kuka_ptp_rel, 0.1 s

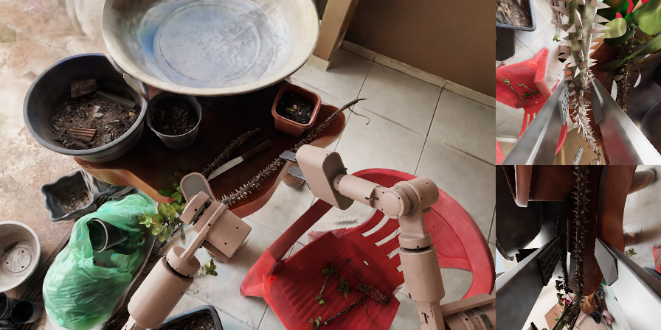R joints -29 97 84 -53 22 72 64, 744 -73 71, 58 43 -69, -55 -42 -72, 44. L joints -158 -112 124 -46 -17 99 -152, 642 137 49, 27 -4 -96, 90 36 24, 23. Camera 384 103 934, 39 -7 -92, -8 -100 4

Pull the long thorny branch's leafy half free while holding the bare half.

R: PTP_REL {A1 1.14, A2 0.58, A3 0.55, A4 4.67, A5 -0.11, A6 -3.31, A7 -1.43}
R: GRIP(40.6)
L: GRIP(0.0)
